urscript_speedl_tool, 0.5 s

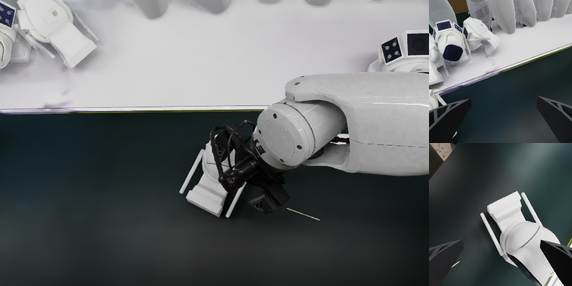R 47 685 156, -28 96 -8, -58 -10 81, 89. L -418 631 114, 28 58 76, 92 5 -38, 90. Camera 836, 0 95 31, 100 0 0

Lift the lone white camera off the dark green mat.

speedl(in_tool([0.080, -0.003, 0.050, 0.22, -0.34, -0.61]), a=5) # right
rq_move(2) # right
speedl(in_tool([0.000, 0.000, 0.000, 0.00, 0.00, 0.00]), a=5) # left
rq_move(0) # left
